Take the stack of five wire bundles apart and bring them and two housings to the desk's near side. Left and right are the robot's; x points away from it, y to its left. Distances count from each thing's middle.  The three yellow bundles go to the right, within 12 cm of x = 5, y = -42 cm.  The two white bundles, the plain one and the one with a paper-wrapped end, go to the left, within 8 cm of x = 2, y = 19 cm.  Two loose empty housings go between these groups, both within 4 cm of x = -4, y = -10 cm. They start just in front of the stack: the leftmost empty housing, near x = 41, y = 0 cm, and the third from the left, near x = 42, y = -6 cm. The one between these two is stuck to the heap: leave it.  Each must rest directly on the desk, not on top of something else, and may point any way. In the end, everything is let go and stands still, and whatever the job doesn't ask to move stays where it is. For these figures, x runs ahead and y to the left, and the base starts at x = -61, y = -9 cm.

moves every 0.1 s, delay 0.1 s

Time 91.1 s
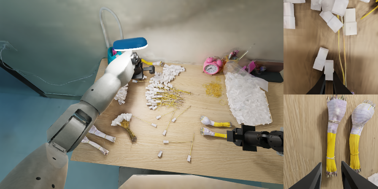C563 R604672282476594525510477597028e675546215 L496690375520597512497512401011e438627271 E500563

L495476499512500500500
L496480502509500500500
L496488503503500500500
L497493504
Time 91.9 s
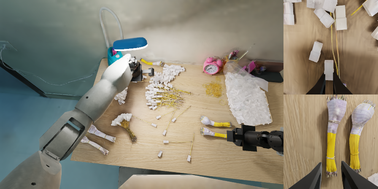C563 R604672282476594525510477597028e675546215 L495687373519596521497522402011e433629266 E500563

L500493504
L500496502
L500498500
hold
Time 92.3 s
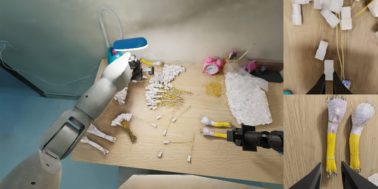C563 R604672282476594525510477597028e675547215 L495685374519596522497523403011e433629266 E500563

hold
R492498512500499502500 L500495497503500500500
R483497524501499505500 L500491495505500500500
R474495538503499508500 L501488491505500500500
R471493544503498510500 L499491487504500501500
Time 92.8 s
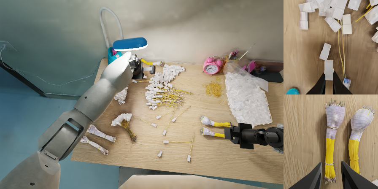C563 R600673286472593523510479597028e675553214 L497681374520594526497527404011e432629265 E500563

R470492547503498510500 L499491485503500501500
R470493547504499510500 L501488484503500500500
R469492546504498510500 L503487481
R470492545503498510500 L504489477499500500500
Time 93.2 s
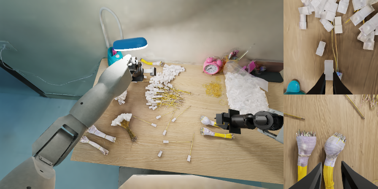C563 R589672301460588524510478597028e671572213 L497676369519593531498532405011e428630261 E500563

R480492533503499506500 L502495484
R480491535504500506500 L503495482497500500500
R476492539503499506500 L505493474495500500500
R470494547503499505500 L507494464493501500500
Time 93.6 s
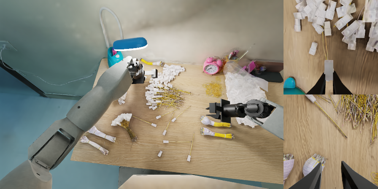C563 R581670314451584525510477597029e665587216 L498673361519594528498529404011e425631258 E500563

R475492534503500504500 L504498477496501500500
R475492533502500503500e477532518 L503500476496500501500
R474497538501500499500 L503500467493500501500
R465500549501501497500 L505499458491501500500e496505484
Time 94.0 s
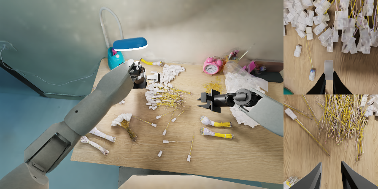C563 R572670326448582525510476597029e657601223 L501671351519596521498522402011e422631256 E500563

R455493556503501498500e458539546 L506501457492503499500e496507481
R453491558503501498500e455533550 L505504457494504499500
R454493561503501497500e453528554 L506504455494506499500
R454495561502501496500e451522556 L502504456495507499500
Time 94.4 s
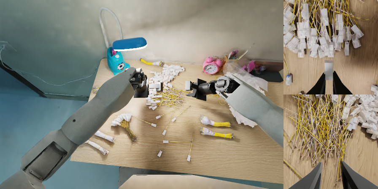C563 R559672343452584527510475596029e643614237 L503671335521597511493512401011e420633249 E500563

R452493561502501496500e449517557 L500504458497509499500
R452492562502501497500e447511557 L500505457497510498500
R454492559502501497500e448506554 L501506455497511498500
R457493556502502497500e449501550 L501506455497511498500
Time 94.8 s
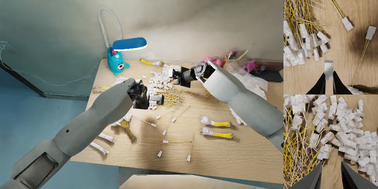C563 R543673362458586528510474596029e625621255 L504672319524597504482509402011e414633242 E500563

R460492550502501497500 L501505455497511498500
R463493545502501497500 L500504456497510498500
R468495541501501496500 L500504456497510498500e479491485
R471496539501502495500 L501505456497511497500e478489487
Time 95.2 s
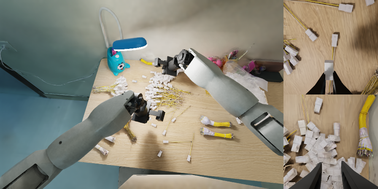C563 R529674380463588530510472595029e607621272 L506674302527596497468506405011e409633234 E500563

R474497535500502494500 L499504459498510498500
R474498532500502493500 L499503463500509498500
R477500529500502492500 L502505461500508498500
R480501527500502492500 L503506458499507499500
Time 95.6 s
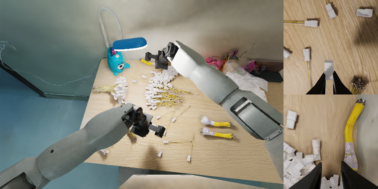C563 R520677392472591530511472595029e592617283 L506675287529595491455505411011e402630229 E500563

R483502523500502492500 L503507462501504499500
R485503521500502493500 L505506466503503499500
R488505517500502495500 L505507470
R490506513500501497500 L505506472502501500500
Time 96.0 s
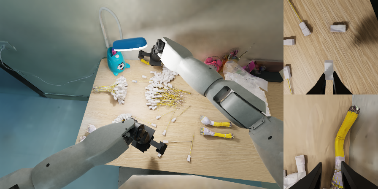C563 R515681399483594529510472595029e578613290 L508678273529595492450508414011e399629222 E500563

R495503508 L504504480
R498501505 L502503484502500500500
R502498504 L501502491
R502497504 L500501496
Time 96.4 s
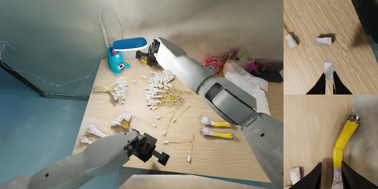C563 R512683401484594529510473596029e572611292 L510679265529595494449510414011e399630217 E500563

R501496504
R501495504
R501495504
R501495503
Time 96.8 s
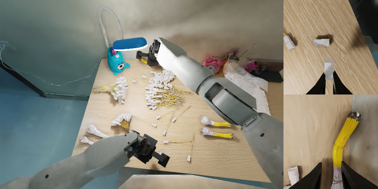C563 R513684401485595529511473596029e572611292 L510680265529595494449510414011e398629217 E500563

R501495503
R501497502
R500498501
hold
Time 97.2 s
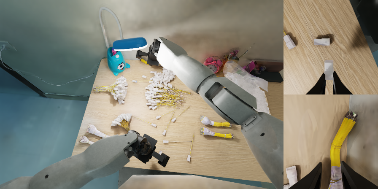C563 R513683402485594529510472595029e572611292 L510680265529595494449510414011e398629217 E500563

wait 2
R500503503 L500506500
R500507505501500499500 L500513500
R498511506 L500516499
R495512504501499500500 L500516498
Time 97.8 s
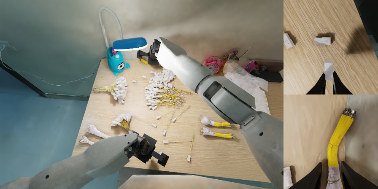C563 R514685404486594531510471595029e570610293 L509683265529596495450511414011e398629216 E500563

R494510503 L501511499
R495509502 L502508499
R496506502501500500471 L502504499
R500500500500500500471 L500500500 B500500500
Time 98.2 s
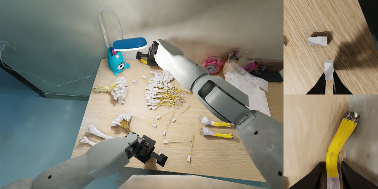C563 R512688405485594532509469595022e565609293 L509687265529596495450511414011e399630215 E500563

R500500500500500500485 L500500500
R500499499500500500487
R501501499500500500487
R501501499500500500487
R501501499500500500514
R501500499500500500510
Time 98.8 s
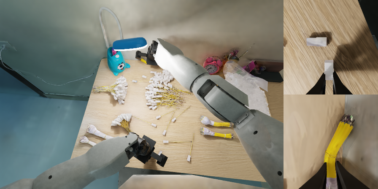C563 R511687406485593533509469594014e565609293 L509688265529596495450511414011e399630215 E500563

R501501499500501500508
R501501498
R500501498
hold
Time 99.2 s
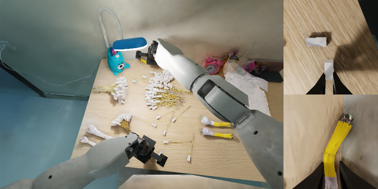C563 R512687406485593533509468594023e565609293 L509688265529596495450510414011e399630215 E500563

R500501499 L500500500
R499502499
R499503499 L500501500
R500503499
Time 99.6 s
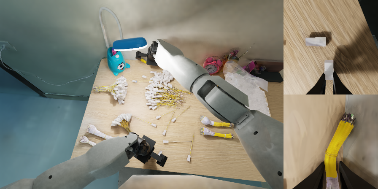C563 R512688406485593533510468594023e565609293 L509688265529596495450510414011e399630215 E500563

R499502499
R498501499
R498501499500499500477 L501499500500500500516
R498501499500499500477 L501499500500500500516
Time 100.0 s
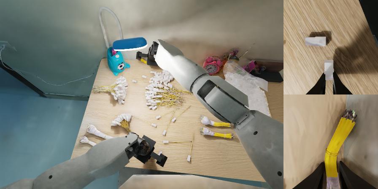C563 R512689406486593533510468594019e565610293 L509688265529596495450510414013e399630215 E500563

R498500499500500500485 L500499500500500500511
R498500499499500500486
R499500499499500500486
hold
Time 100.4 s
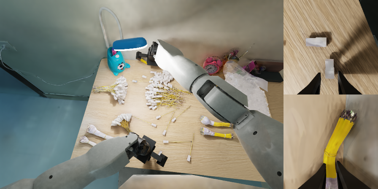C563 R512689406486593533509468594015e565610293 L509688265529596495450510414025e399630215 E500563

hold
R501497498 L499492500
R502493497 L499485499
R502487494 L499474498
R505481495 L497468498
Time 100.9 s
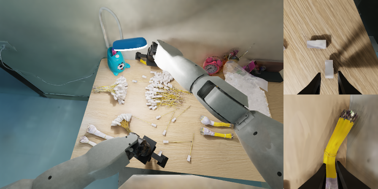C563 R511688404485594532509469595015e566610293 L510685264530595494449510414025e399630215 E500563

R507477493 L497465499
R507476491 L497465501
R505485494 L498478501
R504494499 L498491502
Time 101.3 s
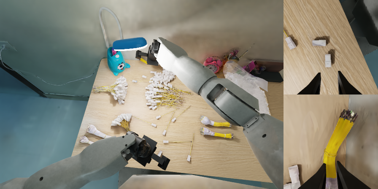C563 R512681401485594532509469595015e574612291 L509673262530595494449510414025e397628217 E500563

R503498502 L498499502
R500496502 L498499501
R500496502 L499499501
R500496502 L499499501
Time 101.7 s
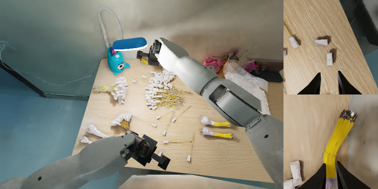C563 R514681400485594532510469595015e576612291 L509672263530595494449511414025e396628217 E500563

R499497501
R500497501
R500498501
R500498500
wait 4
R506491493499498500490
R511482486498497500490
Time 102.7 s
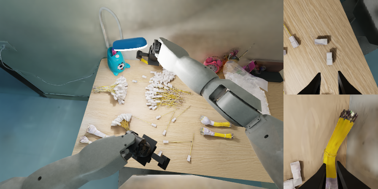C563 R513680400485594532509469595015e577612291 L509672263530595494449511414025e396628217 E500563

R519478481497497500490
R526479480497498500490
R530485475496498500490
R530489471495497500490
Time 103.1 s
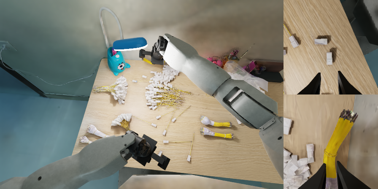C563 R518671393483595528504473596015e589612289 L509672263530595494449511414025e396628217 E500563

R533494466495497500490
R535498463495498500490
R539501458495498500490
R542502456495499500490
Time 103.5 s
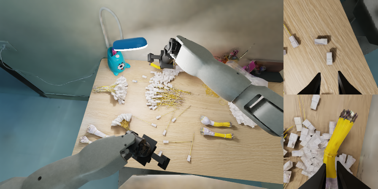C563 R530668380482596521500478598015e605612282 L509672263530595494449511414025e396628217 E500563

R545501453494498500490e546502465
R547500452494498500490e546500463
R547501449494498500490
R547502447493498500490
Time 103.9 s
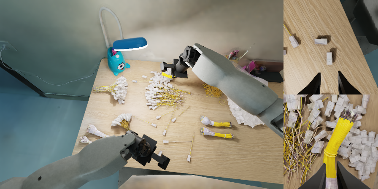C563 R545668362481597514497485599015e623612270 L509672263530595494449511414025e396628217 E500563

R545503443494498500490
R543502444496499500490
R538503439496500500490
R534506437497501499490
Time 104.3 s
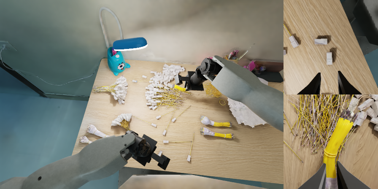C563 R561668341481598507495492600015e640608254 L509672263530595494449511414025e396628217 E500563

R531507435497502499490
R530507434497502500490e534480447
R531506435497502499490e532475448
R531506434e532468448
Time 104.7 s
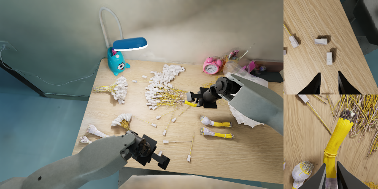C563 R572670320481598505497494600015e654601237 L509672263530595494449511414025e396628217 E500563

R530507426497501500490e534459449
R533507423496502499490e534449450
R533507427497502499490e532444456
R531507429498502499490e529440462
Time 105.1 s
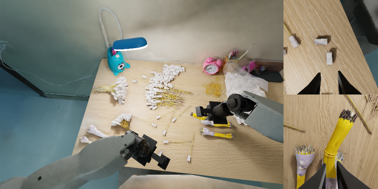C563 R580672302481598505499495600015e663592223 L509672263530595494449511414025e396628217 E500563

R529509435498502499490e525442469
R526510440499503499490e521444476
R523511448500503499490e517450482
R521512455501503499490e513456487
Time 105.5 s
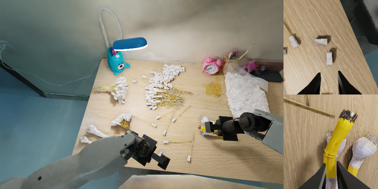C563 R588675286482598506503494600015e670577214 L509672263530595494449511414025e396628217 E500563

R517513462501503499490e509464492
R515512467501503499490
R508513480
R503514495
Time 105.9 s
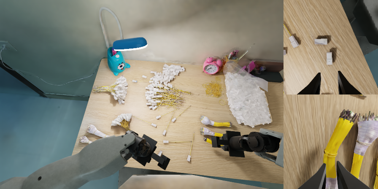C563 R594680273483598509507492599015e673566211 L509672263530595494449511414025e396628217 E500563

R499516499
R497515500
R498511498
R498508499
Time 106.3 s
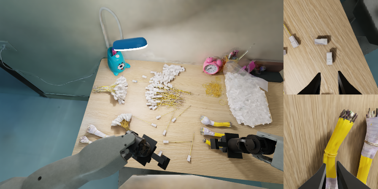C563 R594685272483598510507491599015e672570210 L509672263530595494449511414025e396628217 E500563

R499505499
R500504500
R499502499499500501515
R499501499499500501515
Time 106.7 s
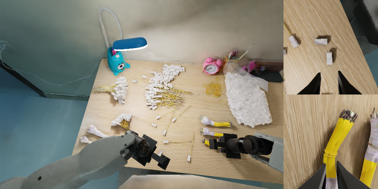C563 R594687272483598510507491599016e671572209 L509672263530595494449511414025e396628217 E500563

R499493499500500500514
R500486498
R500475498
R502468498
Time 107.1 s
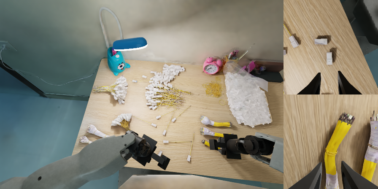C563 R593685272482598509507492599029e672569210 L509672263530595494449511414025e396628217 E500563

R503465499
R503466496
R503479496
R503492499
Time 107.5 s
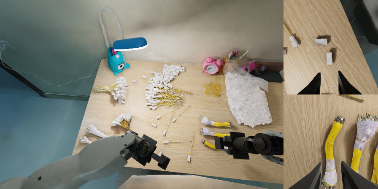C563 R593672271483598510506491599029e674558213 L509672263530595494449511414025e396628217 E500563

hold
hold
hold
hold
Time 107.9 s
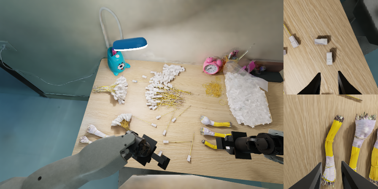C563 R594671271483598510506491599029e675555213 L509672263530595494449511414025e396628217 E500563

hold
hold
hold
hold
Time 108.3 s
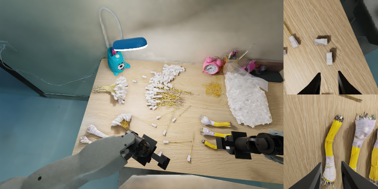C563 R594671271483598510506491599029e675555213 L509672263530595494449511414025e396628217 E500563

hold
hold
hold
hold
